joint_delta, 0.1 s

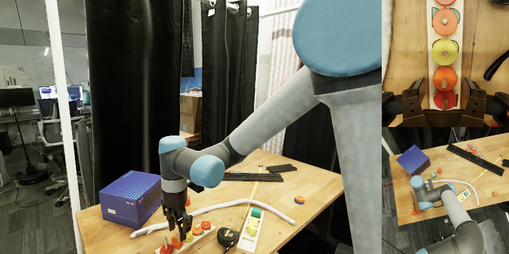R joints -179 -75 120 -135 -90 96, 483 144 65, 0 0 -100, -100 8 0, 49. Camera 53 473 536, 71 -66 -25, -69 -73 -3

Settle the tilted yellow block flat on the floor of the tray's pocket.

R487494507500500482499
